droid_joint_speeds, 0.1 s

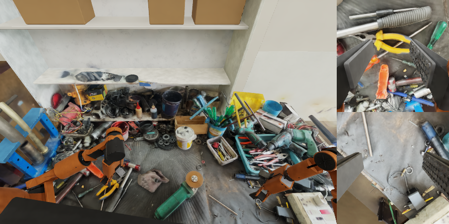R joints 121 -64 -99 -105 43 119 -31, 364 -319 173, 12 16 -98, 81 -59 0, 73. L joints -107 -79 148 -116 -21 127 47, 333 303 142, -8 22 -97, -92 36 16, 49. Torso joints 356. Base. Head 8 44. Camera 55 10 874, 72 10 -69, 14 -99 0

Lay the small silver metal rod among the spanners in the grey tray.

[0.00, 0.00, 0.00, 0.00, 0.00, 0.00, 0.00, 0.00, 0.00, 0.00, 0.00, 0.00, 0.00, 0.00, 0.00, 0.34, 0.000, -0.011, 0.036, 0.10, 0.00, 0.00]
